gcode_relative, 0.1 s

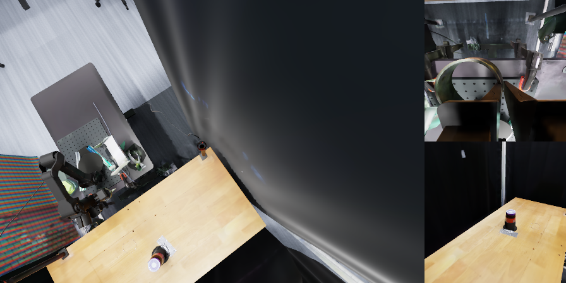R 121 -32 76, -12 -1 -99, 3 -100 0, 2. Camera 369 606 1264, -15 9 -98, 53 85 0

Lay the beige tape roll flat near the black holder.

G91 G1 X17.3 Y5.6 Z1.1 A-0.2 B-1.3 C2.6 S0.0
